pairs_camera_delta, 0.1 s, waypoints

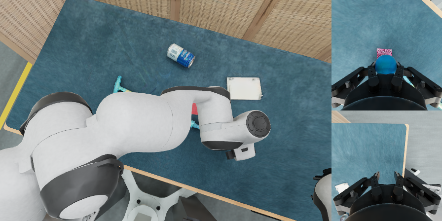R 473 243 664, 0 24 97, -29 93 -23, 48. L 228 110 858, -2 23 97, -97 23 -7, 53. Camera 905, 0 -23 -97

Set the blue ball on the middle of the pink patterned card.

R: position x=+0 y=+0 z=+0 grip=+1 | L: position x=+4 y=-1 z=+5 rotation rx=-0.4 ry=+1.2 rz=+0.9 grip=-40
